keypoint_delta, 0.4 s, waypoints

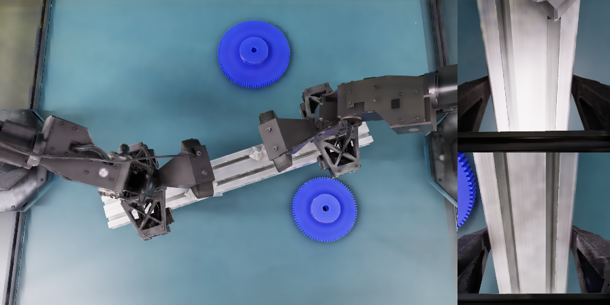R 151 715 189, -1 100 1, -29 -1 96, 60. L -153 717 90, 3 100 0, 30 -1 -95, 60. Camera 787, -3 97 23, 100 3 0

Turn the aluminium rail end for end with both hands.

R469503560522499526484501470 L534504440515501529477500475
